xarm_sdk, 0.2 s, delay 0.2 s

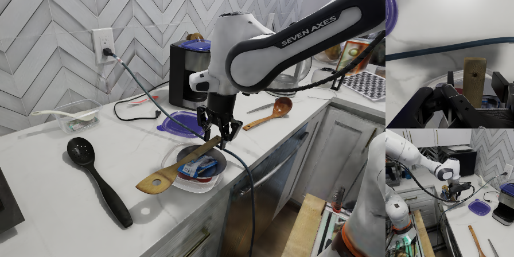R 420 -8 74, 1 0 -100, -100 6 -1, 52. Camera 152 509 476, 47 -70 -53, -80 -59 6
arm.set_servo_cartesian([420.1, -8.4, 73.8, -179.5, 0.1, -93.7])
arm.set_gripper_position(512)

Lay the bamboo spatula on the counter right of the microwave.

arm.set_servo_cartesian([420.1, -8.9, 73.8, -179.5, 0.1, -93.7])
arm.set_gripper_position(74)
